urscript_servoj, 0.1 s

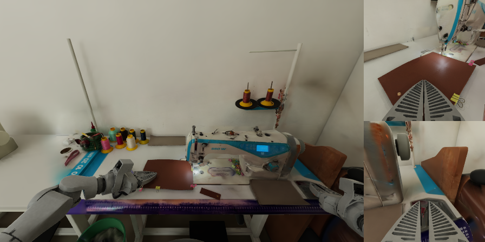R joints -110 -18 36 -127 35 -34 -2, 309 -547 49, 86 -27 -44, -29 -96 0, 16. L joints 82 42 2 -105 -24 19 -39, 401 160 20, 60 -66 -44, -75 -67 -1, 0. Base. Camera -124 24 583, 89 0 -45, 0 -100 0
servoj([-1.9170, -0.3116, 0.6250, -2.2080, 0.6179, -0.5853, -0.0328]) # right
rq_move(221) # right
servoj([1.4229, 0.7396, 0.0310, -1.8285, -0.4186, 0.3277, -0.6883]) # left
rq_move(255) # left
set_base([0.000, 0.000, 0.0000])

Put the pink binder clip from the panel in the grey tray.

servoj([-1.9170, -0.3319, 0.6288, -2.1563, 0.6171, -0.5544, 0.0110]) # right
rq_move(231) # right
servoj([1.4221, 0.7428, 0.0349, -1.8259, -0.4170, 0.3356, -0.6896]) # left
set_base([0.000, 0.000, -0.0004])
